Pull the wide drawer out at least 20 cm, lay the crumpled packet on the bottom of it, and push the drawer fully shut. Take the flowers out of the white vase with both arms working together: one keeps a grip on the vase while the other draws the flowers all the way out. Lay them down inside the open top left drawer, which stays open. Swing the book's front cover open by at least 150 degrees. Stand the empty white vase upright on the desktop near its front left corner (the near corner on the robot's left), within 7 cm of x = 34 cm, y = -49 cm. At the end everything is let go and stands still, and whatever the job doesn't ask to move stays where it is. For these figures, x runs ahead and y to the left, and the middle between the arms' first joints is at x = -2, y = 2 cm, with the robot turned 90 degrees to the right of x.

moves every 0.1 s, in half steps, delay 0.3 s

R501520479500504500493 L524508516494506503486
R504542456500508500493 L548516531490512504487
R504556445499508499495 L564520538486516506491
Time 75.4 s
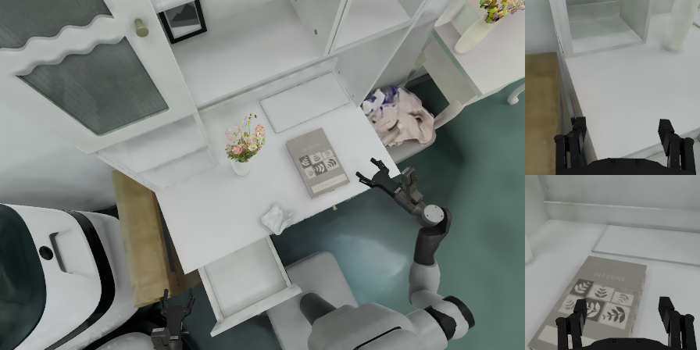C574 R597749329437524574576502565073e647775214 L436752227498528596600498503073e499762121

R504538462499506499500 L544514527490512504500
R504538462499506499485 L544514527490512504500
R504544453500508500485 L552520533489514506500e479482490
R503556443499508501490 L564520538487516507500e473480493
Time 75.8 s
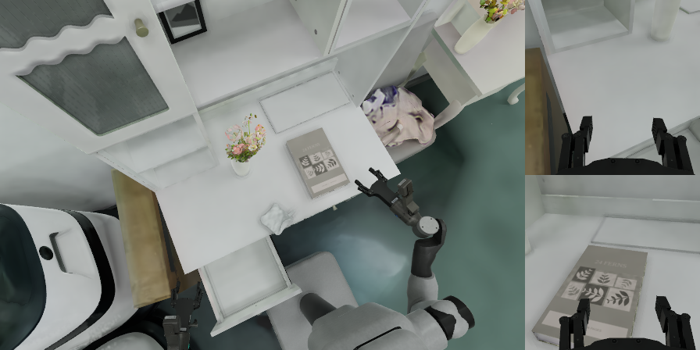C574 R597756322440524577579501561067e644775200 L444755232504534594600501495060e498760121

R503540460500506500500e510472431 L547516527490512504500
R503540460500506500500e521466434 L547514527492512503500
R501546451501506499500 L552518533489514506500
R503558443499508501500 L562518540486516506500
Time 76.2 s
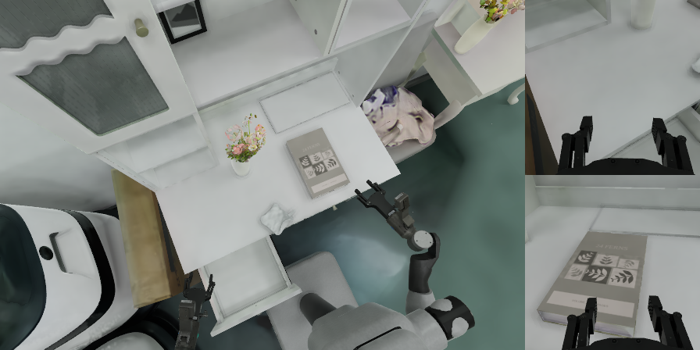C574 R599764313445523580582501557052e641772184 L454758239511541590599504486060e493758120

R503542460499506501500e520460446 L545512528490512504500
R500544463496506499488e538458459 L545510528493512504486
R497554455496506496488 L552516533489514506486
R497564449492508497492 L562518537487516507491
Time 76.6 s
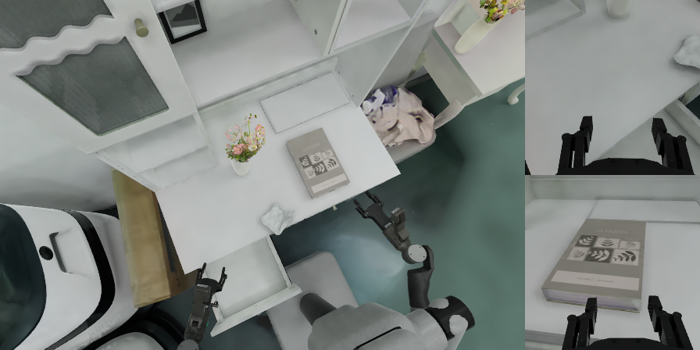C574 R599772305449521583585500552052e642765171 L464762245518549585597505477060e488756122

R500548463493506499500e528464475 L544512527492512506500
R496548473496504499500e542472492 L545512528493512504500
R492562472496502496500 L551516534489514506500
R490574467493504499500 L561516538487516507500
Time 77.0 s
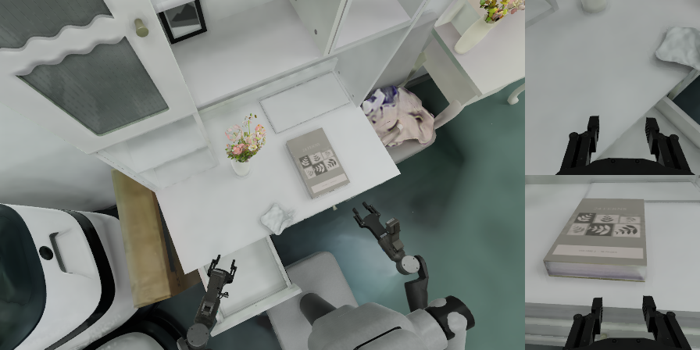C574 R600782297454525585588500548041e645757162 L474765251523556580594507468047e480754126

R494552477494504500500e524488501 L542508528493512504500
R492554486496504499500e534496514 L544510527492512503500
R484564487496502496500 L551518534489514506500
R482576487494502497500 L559516540487516507500e455484571
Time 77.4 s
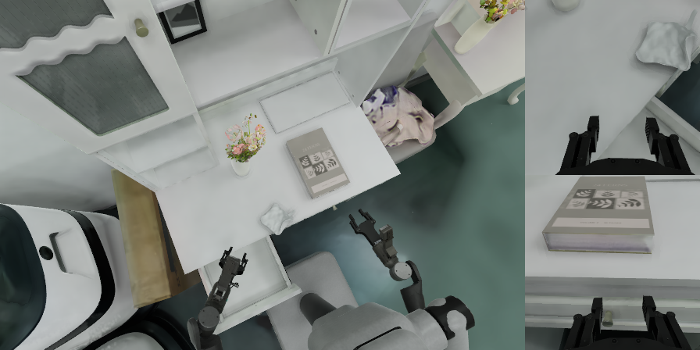C574 R599793292457528586589500545041e649754161 L484768257528562573591507459047e472752134

R487550493 L540510528492512506500e467484552
R489552494494502500500e513512521 L540508528492512506486
R487562496496504499500e514518528 L551516534489514506486
R482574493494502497500 L562514540489516506490
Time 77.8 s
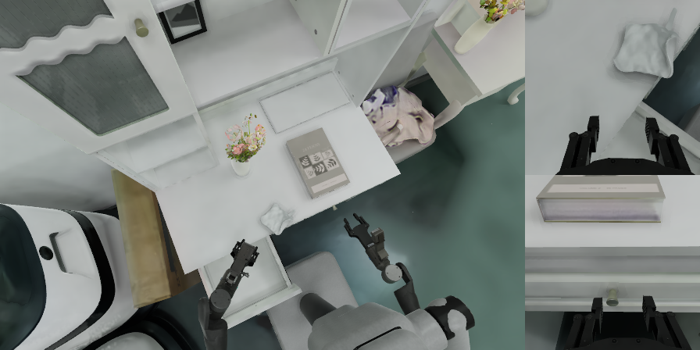C574 R597805290459531586590499543041e652755164 L494772263533569565586506450047e466750145

R484554496 L544508530493512504500
R493522499 L545508528493512504500
Re516500510 L554516534489514506500
Re520498511 L561514538487516504500e496484586
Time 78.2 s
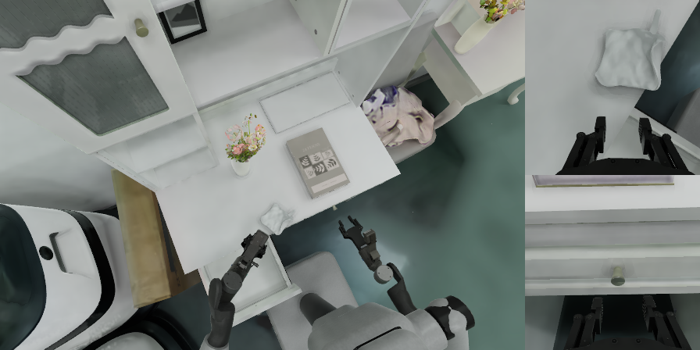C574 R594817289462534586591499541041e652758168 L504775269535575556581505442034e462750159

L542508528492512503500e496482564
L531508526496508504500
L531510523494508503500
L532508518493508501500
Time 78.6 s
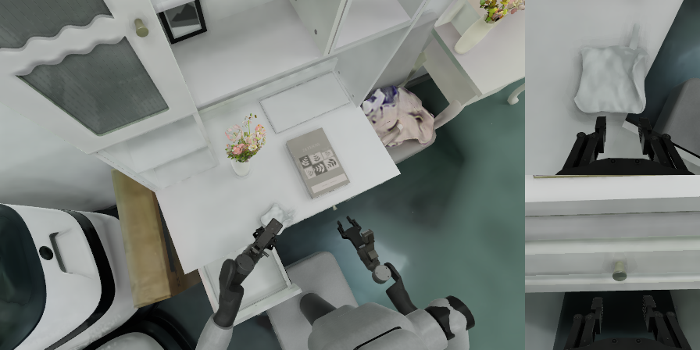C574 R594819289462534586591500541041e654759169 L514778275538580547575503434033e462748173

L524506516494506503500
Re513498507 L521504513497506503500
Re514498509 L517504511497504503500e497484525
L513504510496504501500e496482521
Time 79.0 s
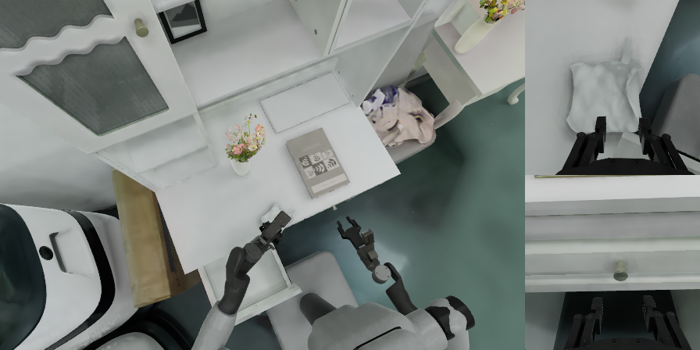C574 R594819289462534586591500541041e654759169 L520780279539582542572501430033e463747182

L507502510
L510502507
L511502506499502501500
L508504506e499486516
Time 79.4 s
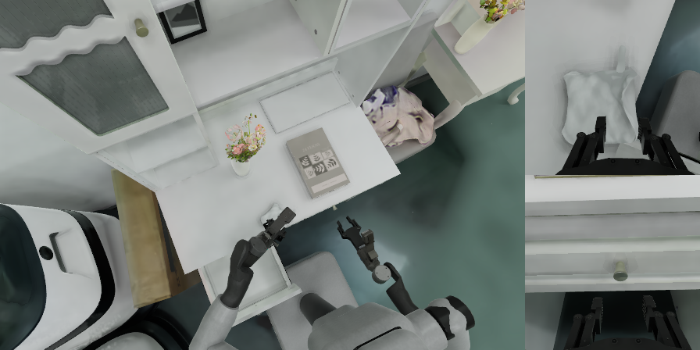C574 R594819289462534586591500541041e655759170 L523781281539584538570500428033e463744187

L508502506499502501500
L500502503
L500500503
hold
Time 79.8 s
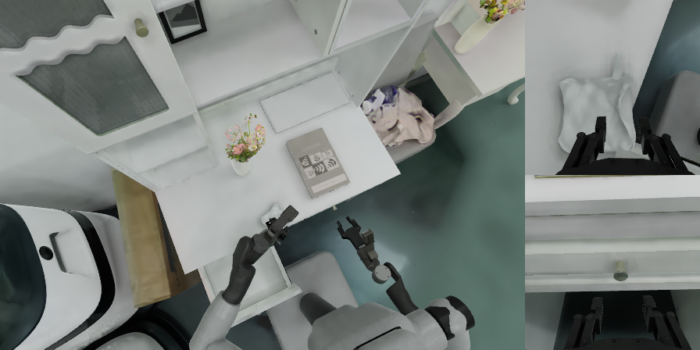C574 R594819289462534586591500541041e655759170 L525782282539584537569500428033e463743189

hold
R491508520 L517514520
R482516538 L535530538
R479518544 L544536541
R486512528 L530524527
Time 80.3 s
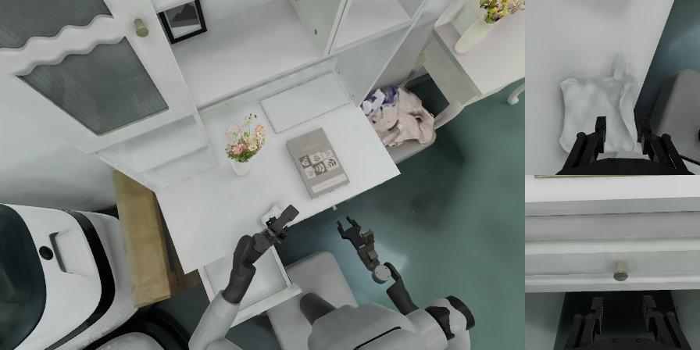C574 R594819289462534586591500541041e655759171 L525782283538585537569500427033e464743191

R489510523 L521524521
R489512520 L517528520
R489510520 L518528516
R490510516 L516524513e507496513
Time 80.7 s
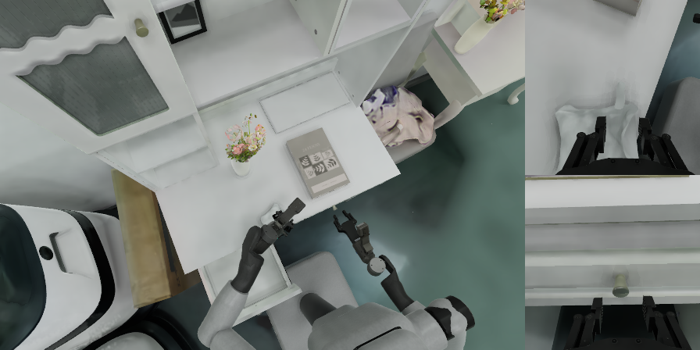C574 R591822296462534586591499541041e653764177 L532788290539585537569500427033e469746197

R493506510 L510514507e499490510
R493506507 L503510506
R493506507 L503510506
R494504508 L506512506
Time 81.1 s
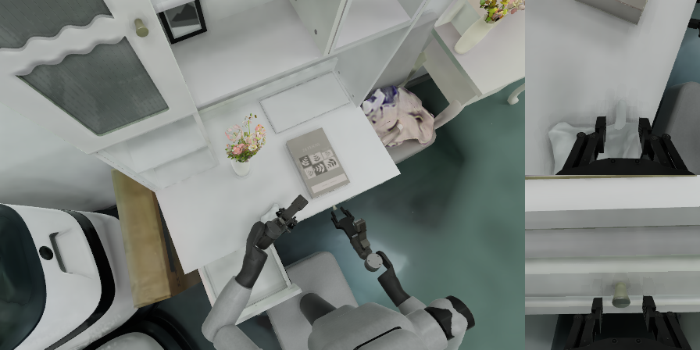C574 R589823300462534586591499541041e651767180 L535792293539584537569500427033e472747199

R496504507 L506512503
R494504506 L506512503
R494506506 L506512503
R494506506e504504513 L506512503e497490506
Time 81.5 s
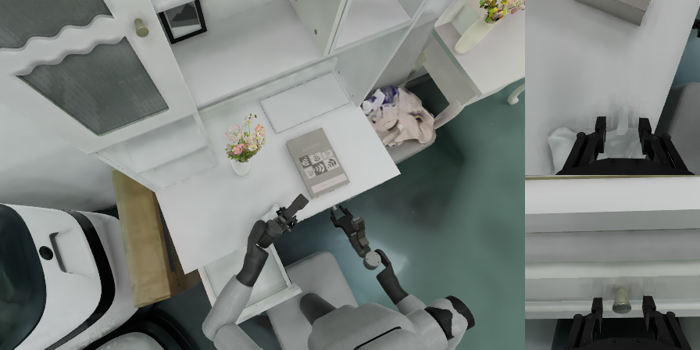C574 R588824302462534586591499541041e650768181 L536794294539585537569500427033e472746200

R497504503e507502510 L503508503e494488506
R499502501500500500460 L496504504500500503467
R500500500500500500460 L497502503500500500467
R500500500500500500473 L499500501500500500479
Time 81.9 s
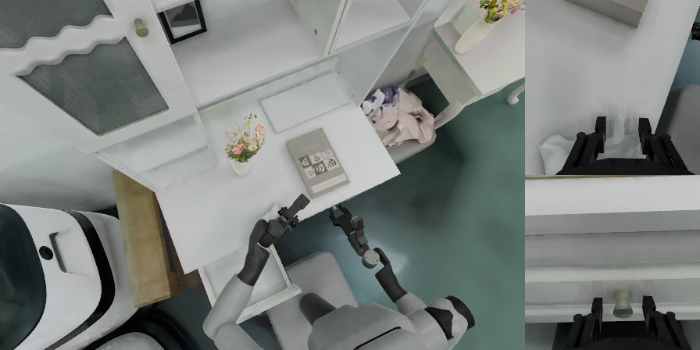C574 R587825303462534586591500541041e650769183 L537796294539584537569500427033e472746201

R500500500500500500482 L500500500500500500489
R500500500500500500482 L500500500500500500489
R500500500500500500482 L500500500500500500489
hold
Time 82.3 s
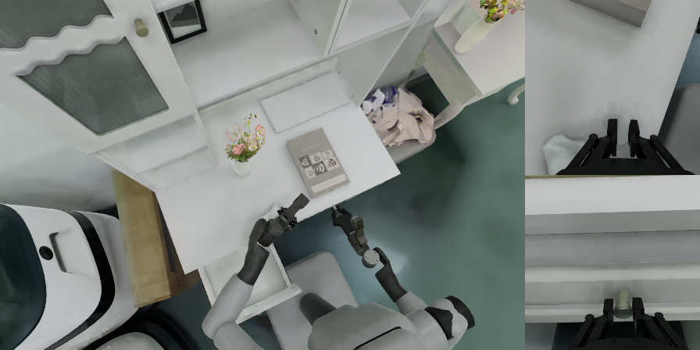C574 R587825303462534586591500541019e651768183 L537797295539585537569500427011e472745202

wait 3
R510500476 L500470500
R520500455 L500440500
R526500441 L500420503
R517500463 L499448504
R517500460 L520460494501492499490
R524500448 L540460480500486500490
R526500441 L540456480501488504490
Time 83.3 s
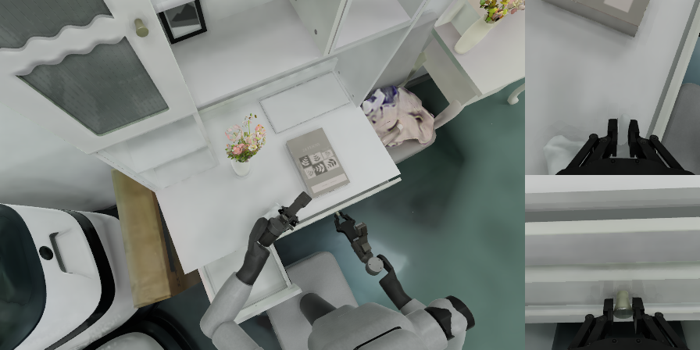C574 R591825295462534586591500541019e653765178 L537787294539585536569500427011e471741203

R524500445 L545470477501484504490e497462523
R526500443 L557486475501480504490
R526500441 L571494469501480501490
R517502463 L554496475500490500490
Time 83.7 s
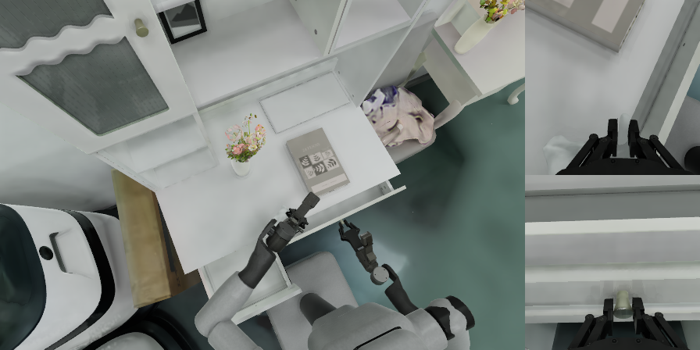C574 R595825286462534586591500541019e656759171 L544779291537584539575498434011e469735206

R518502459 L527498487e496474513
R526500443 L506498500e482452510
R526502441 L492498503
R526502443
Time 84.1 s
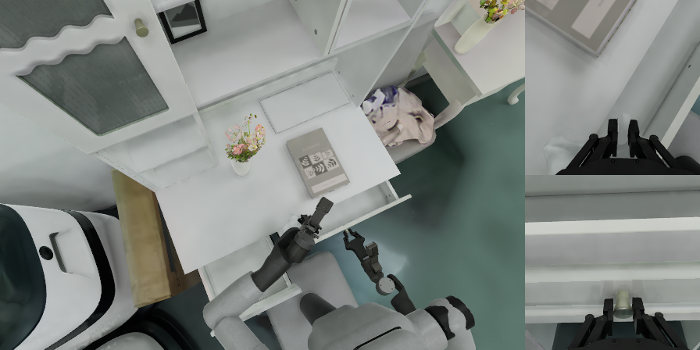C574 R599825276462534586591500541019e659753166 L554778287532585543581499442011e473737209

R527500442 Le487466504
R526502443 Le486456506
R516502468 L494498503
R511502475
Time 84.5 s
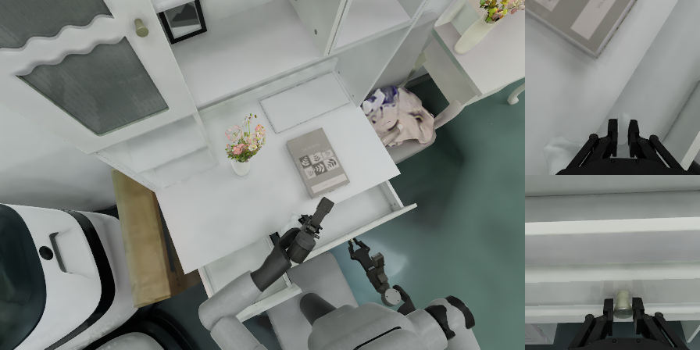C574 R604825265462534586591500541019e661746161 L554778287531585543581499442011e471732211

R513500473 Le492460506
R514500469 Le490450507
R511500475 L494500503
R509500480
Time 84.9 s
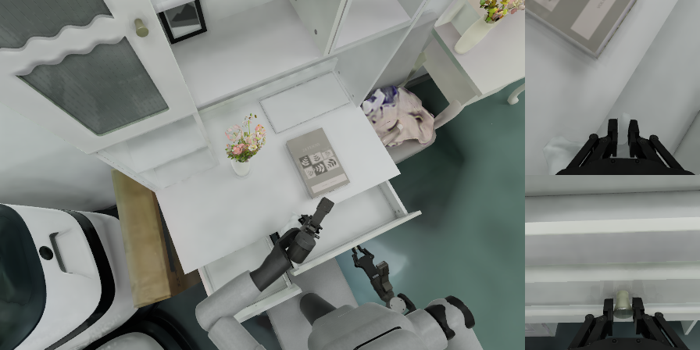C574 R607825259462534586591500541019e662742159 L554778287531585543581500442011e470728211

R506500486
R506500489 Le493460504
R506500489 Le493458504
R506500489 L494498503
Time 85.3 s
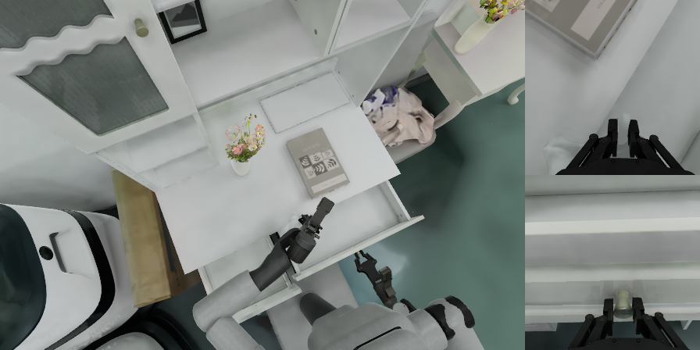C574 R609825254462534586591500541019e662739157 L554778287531585543581500442011e469723212

R506500489
R504500490
R504500493 Le497478503
Le499478501
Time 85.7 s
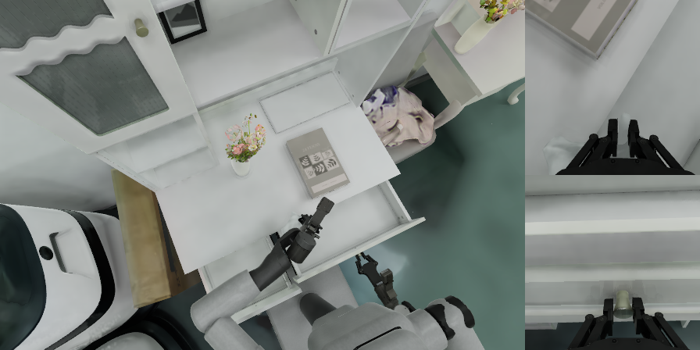C574 R610825252462534586591500541019e663738157 L554778287531585543581500442011e468718213

hold
hold
hold
L527500487500494500490
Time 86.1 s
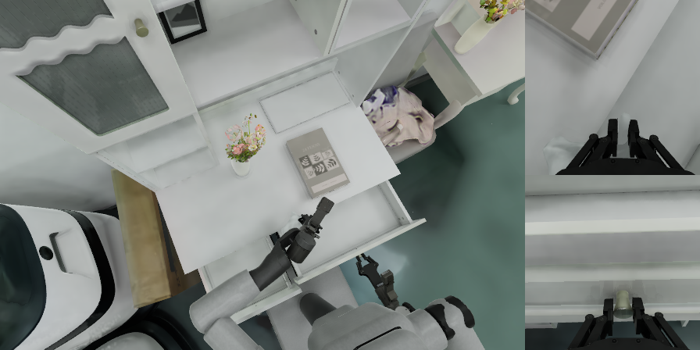C574 R610825251462534586591500541019e663737156 L554778287531585543581500442011e468716213

L554500475500488500490
L574502466500488500490
L571516466500490500490
L567530468500490500490
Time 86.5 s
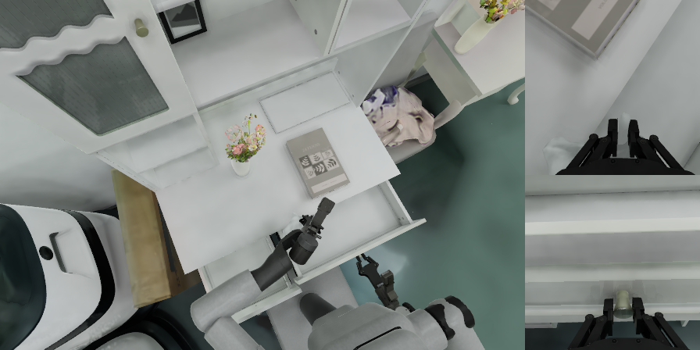C574 R610825251462534586591500541019e663737156 L556777286529585545584500446011e470717214

L561536468500490500490
L545550475
L530566482497498500490
L518576487497496500490
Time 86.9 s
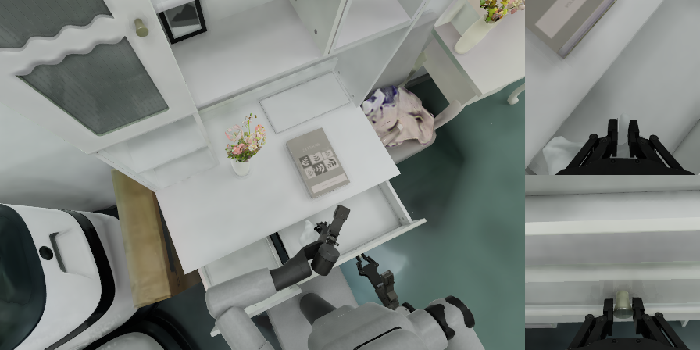C574 R610825251462534586591500541019e663737156 L569781280525584548589500454011e478720221

L511576492
L506578492
L500578494
L500578494e511548486
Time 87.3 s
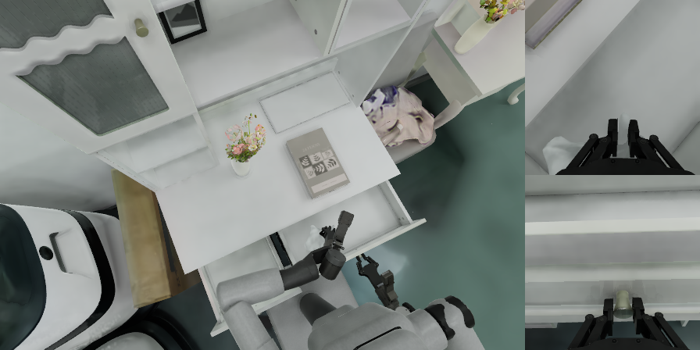C574 R610825251462534586591500541019e663737156 L575793278524584549590500456011e483728222

L501578496e513550482
L501578493
L503548494
L501542496
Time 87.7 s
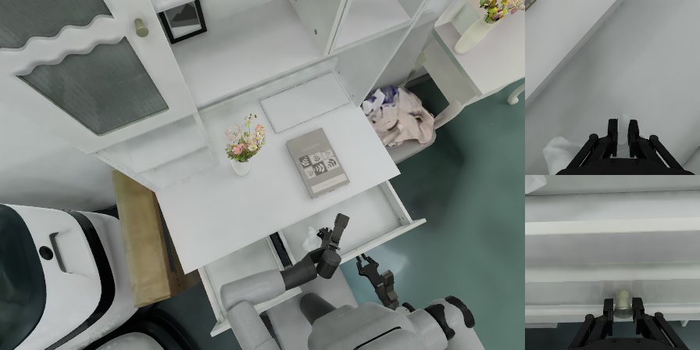C574 R610825251462534586591500541019e663737156 L575805278523584549590501456011e485734221

L503542500
L499546496
L500536497e509524489
L503528497e509524489
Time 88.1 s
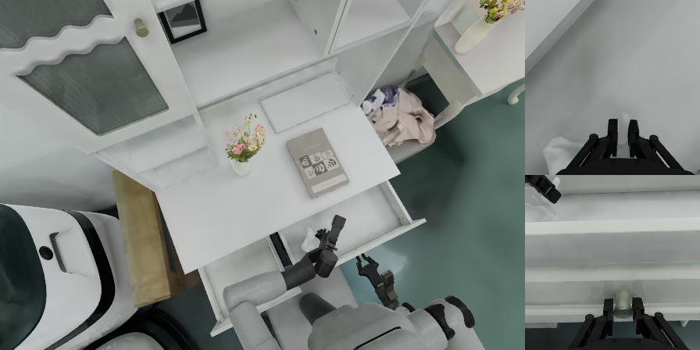C574 R610825251462534586591500541019e663737156 L575818277524584548590500456011e487741219

L503520497
L503516500
L503514500
L503514497
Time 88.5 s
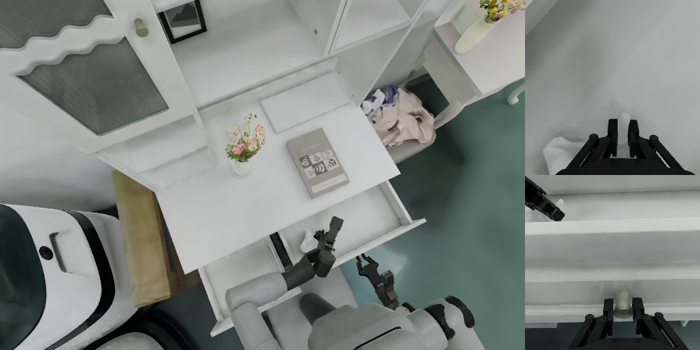C574 R610825251462534586591500541019e663737156 L575824277523585548590500456011e488744217

L501512499
L501512499
L503512500
L504510499
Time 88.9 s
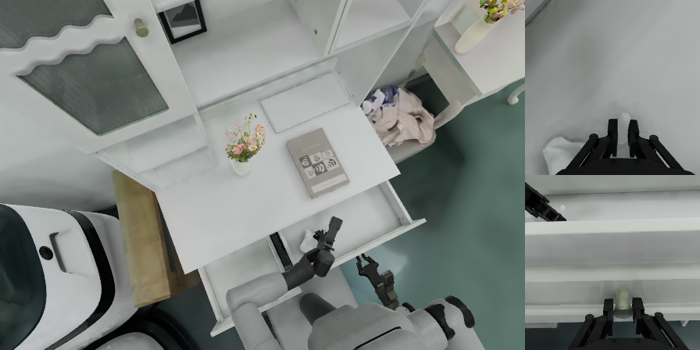C574 R610825251462534586591500541019e663737156 L575827277523585548590500456011e489745217

L504506499500500500519e504512493
L501504499500500500519e501510493
L501502499499500499516
hold
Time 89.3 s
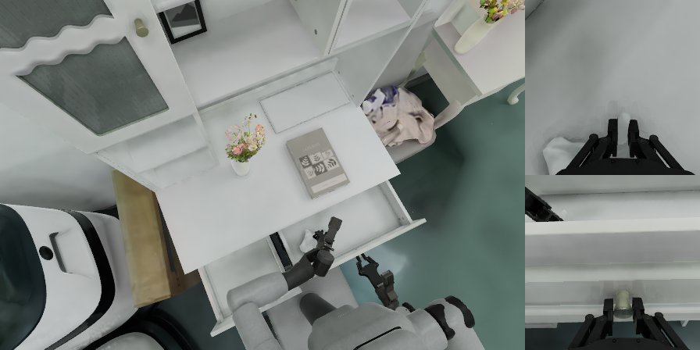C574 R610825251462534586591500541019e663737156 L575829277523585548590500456012e489746216

hold
hold
hold
hold
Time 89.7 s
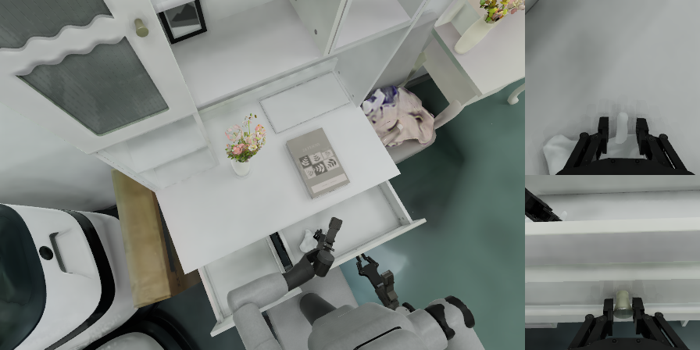C574 R610825251462534586591500541019e663737156 L576829277524585548590500456028e489747216

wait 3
R500500500500500500507 L500470500
L500440500
L501420504
L501446504
L501448504e493500496
L500438500e493500496
L503424500
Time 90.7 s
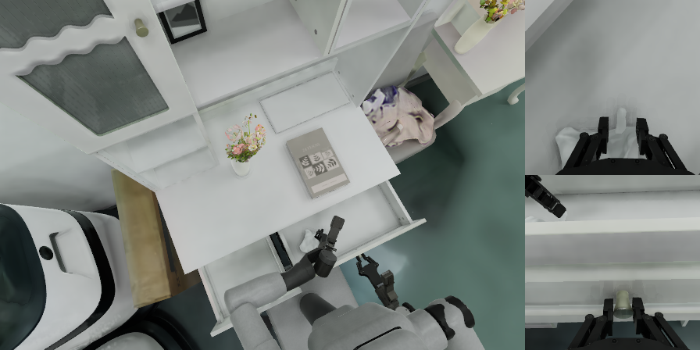C574 R610825251462534586591500541020e663737156 L575819277524585547590499456028e487744216

L503448503
L500446506503500500508
L499436501501500501508
L500420506503500500505
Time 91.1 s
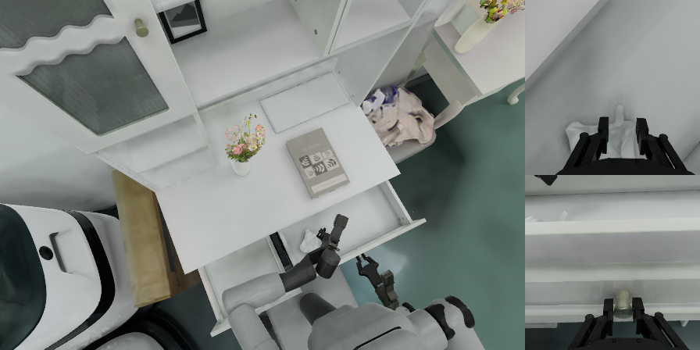C574 R610825251462534586591500541020e663737156 L575807277524585547590499456028e485742217

L500448503
R489500523 L490450507507498499500
R480500545 L477440508508496500500
R474500559 L473426513510494499500
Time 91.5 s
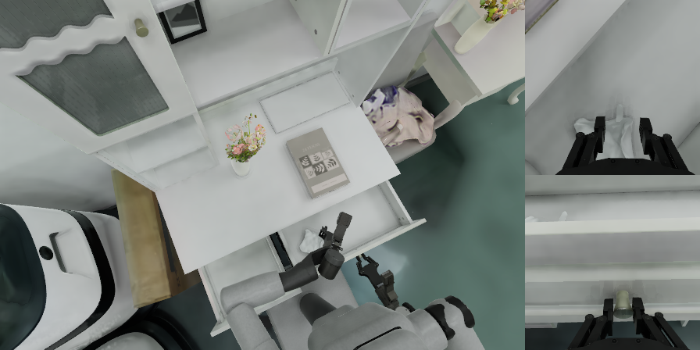C574 R610825251462534586591500541020e663737157 L575795277523585547590500456035e484738218

R483500537 L483452508507496499500
R483500537 L470464513510494499500
R479500547 L452462517516490499500e459466484
R473500561 L441454523520488497500e453460479
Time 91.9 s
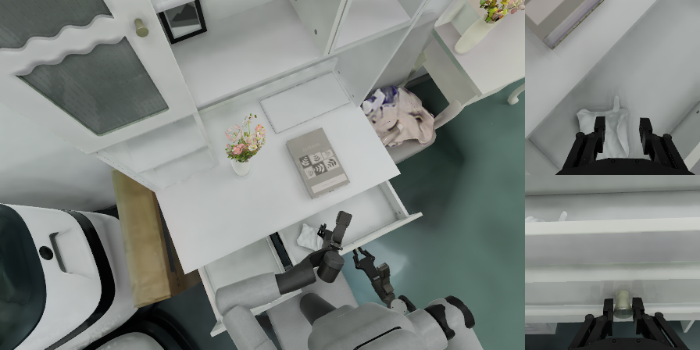C574 R607825258462534586591500541020e662741158 L571784278522582552591501459035e480734218

R482500538 L463470511511494500500
R483500537 L459484513511492500512
R479500547 L443482520518488499512
R473500558 L432484520520486497508
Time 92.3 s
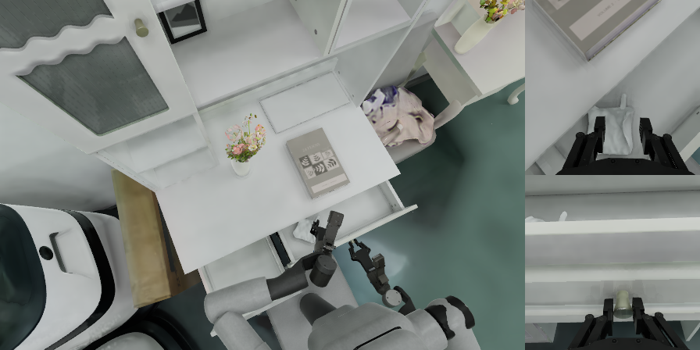C574 R603825267462534586591500541020e661747162 L562777282520577561594503465035e474729214

R483500537 L460494508511492497500
R483500537 L458496508511492497500
R479500547 L445488515517490497500e470494462
R473500558 L431488518517486497500e466496455
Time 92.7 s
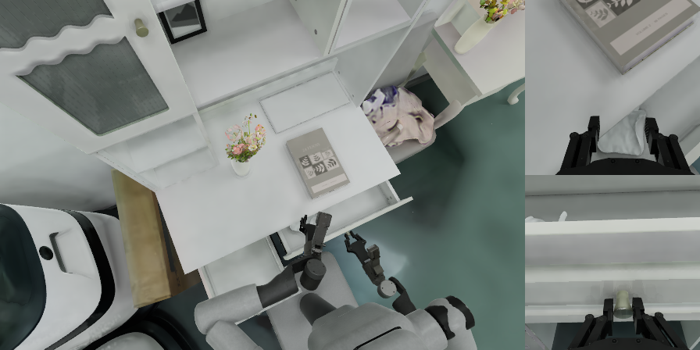C574 R600825274462534586591500541020e659752165 L552773286516569571596506472046e468729209

R483500537 L458494511510492499500
R483500537 L459496510511492497512
R479500547 L446488517520488497512
R473500558 L431490518520486497508
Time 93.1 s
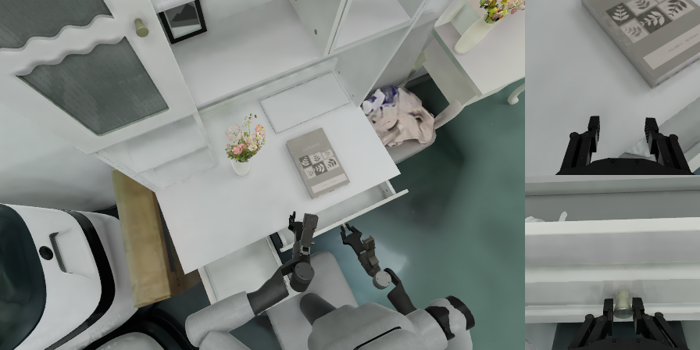C574 R596825284462534586591500541020e657758170 L541770290511560580598507481046e462728200

R483500537 L459498507510492499500
R486500531 L456496510510490499500
R483500534 L445488518517488497500
R480500542 L429490520518486496500
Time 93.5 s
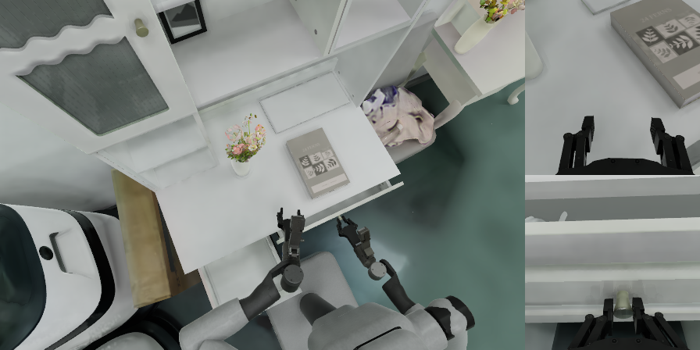C574 R592825292462534586591500541020e655762175 L531767293506549587599507488057e458729194

R486500528 L455498511510492499500e494514472
R489500520 L455498511510490499515e497516475
R490500518 L445488518518488496515
R487500524 L428488521520486497510
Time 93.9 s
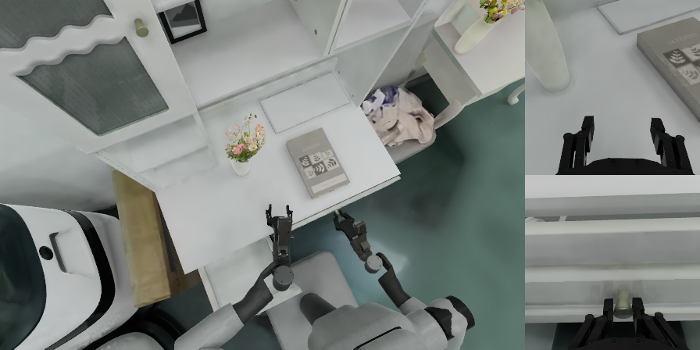C574 R589825299462534586591500541020e652766180 L519764297500539592600507497057e456729188

R491500517 L455496511510490499500
R494500508 L456496515511490497500
R496500507 L446488525520488497500
R494500508 L432490528518486499500
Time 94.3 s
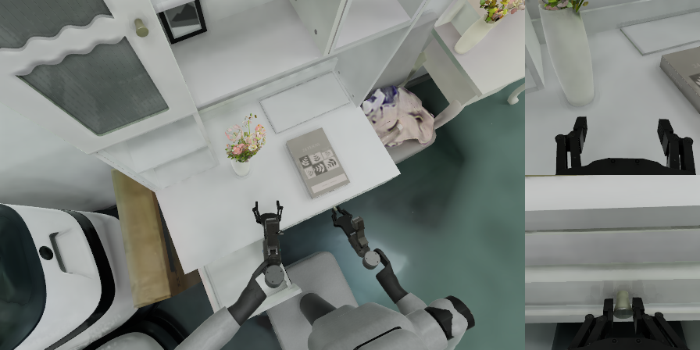C574 R588825302462534586591500541020e651768183 L508762301493528596600505506071e455731183

R496500507 L458496517510492499500
R496500504500500500514 L465494530511492500500e510522504
R497500503500500500512 L462494547516490499500e517532517
R494500500500500500508 L455496556517488497500
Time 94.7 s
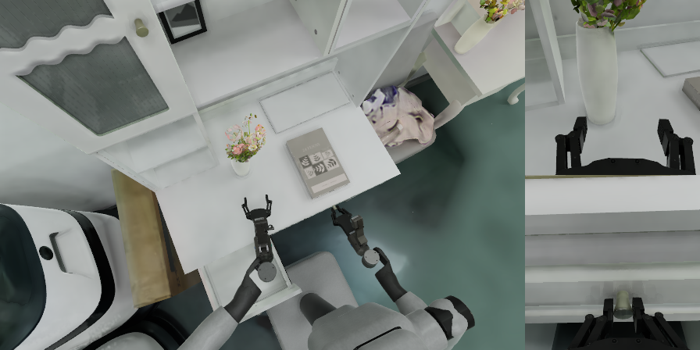C574 R587825303462534586591500541020e650769184 L498759305486517598599502514071e455732182

R493500499 L473498535511494500500
R494500497 L484500541507496501500
R496502499 L487502561510494501500
L484496569513494501500
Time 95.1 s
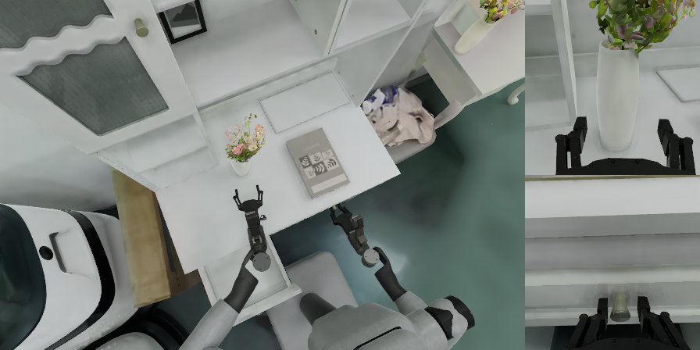C574 R587825304462534586592500540030e650769184 L490757314480507598598500520071e458736185

L490498547507496501500
R507496482 L496498518e514516509
R513492467 L503496506e507514499
R517492466 L503504500
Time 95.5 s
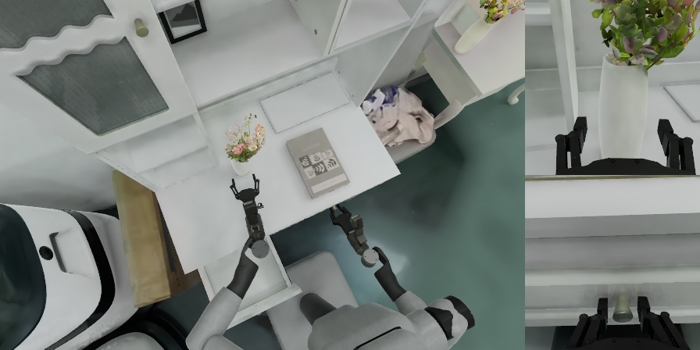C574 R587825304462534586592500540030e650769184 L487758324477501597597500523071e462739192

R513494482 L503502500
R511494486 L503502500
R511494486
R513496484
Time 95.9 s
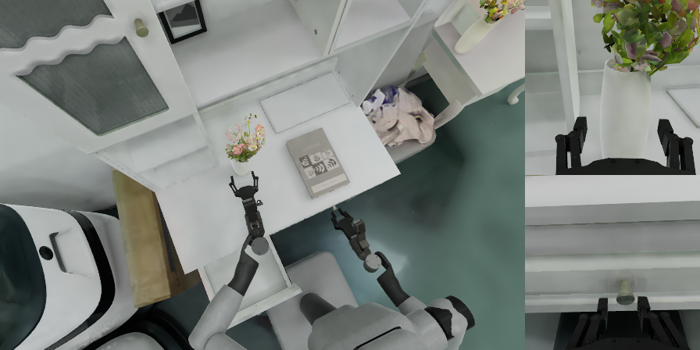C574 R588824299462534586591500541030e652767180 L486757326476500597597500524071e464741193

R511496489
R510494490
R508494492
R508496492
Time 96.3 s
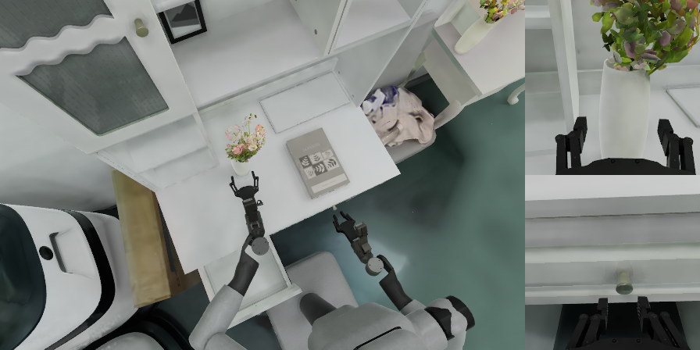C574 R590823296462534586591500541030e653765177 L486757326476500597597500524071e464741193

R507496493
R508496494
R506496497
R504498501
